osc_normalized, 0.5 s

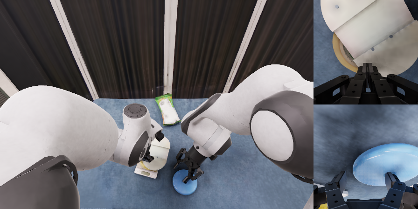R 320 -62 24, -34 53 -78, -87 -49 5, 59. L 365 103 99, 1 0 -100, -75 -66 -1, 1. Camera 31 38 828, 66 0 -75, -1 -100 -2

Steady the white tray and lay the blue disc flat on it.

[-0.001, 0.002, 0.012, 0.000, 0.000, 0.000, 0.65, 0.000, 0.000, 0.000, 0.000, 0.000, 0.000, 0.99]
